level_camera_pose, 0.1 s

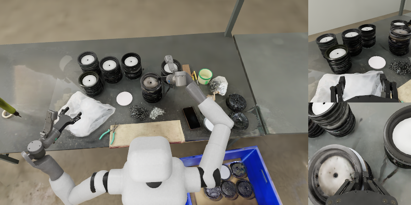R 24 1021 766, -42 72 55, 90 27 34, 9. L -449 909 465, 36 26 90, 92 4 -38, 72. Camera 1202, -1 87 49, 100 2 0
R506755441458572555590527534009 L388727366536526590592504462072

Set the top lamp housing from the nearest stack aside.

R507755442458572555590527534000
